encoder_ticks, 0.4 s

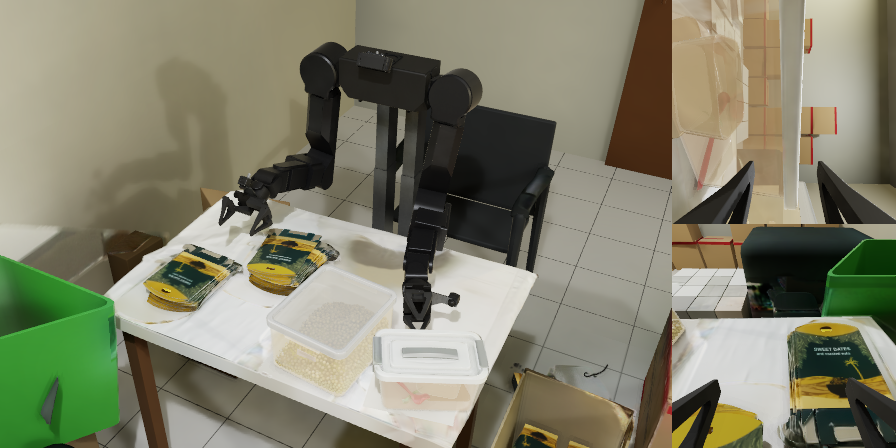R joints 1 6 -2 -113 -5 -1 44, 445 -237 169, 93 -1 -37, -1 -100 1, 99. L joints 10 5 17 83 82 3 9, 518 332 117, 90 43 -3, 3 0 100, 49. Camera 1718 748 1263, -73 -39 -56, -47 88 0
2059,2114,2024,762,1987,2042,2543,99,2159,2103,2242,2992,2983,2076,2155,49

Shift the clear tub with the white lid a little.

2057,2111,2027,763,1991,2041,2544,99,2186,2067,2214,2949,3010,2070,2176,50
